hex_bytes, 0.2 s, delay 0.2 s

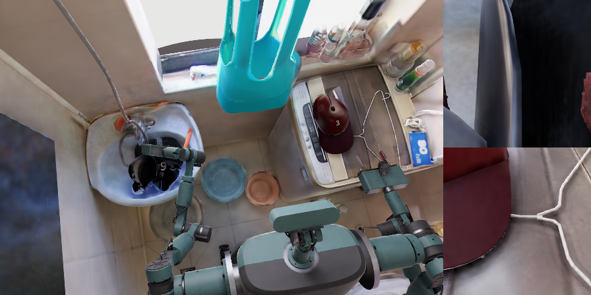R 573 1180 259, -17 35 92, 98 4 17, 86. L -329 1382 335, -65 72 24, 75 66 4, 47. Camera 2127, 0 97 24, 100 0 0

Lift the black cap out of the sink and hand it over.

8008008008008008000008008018217E0812806760
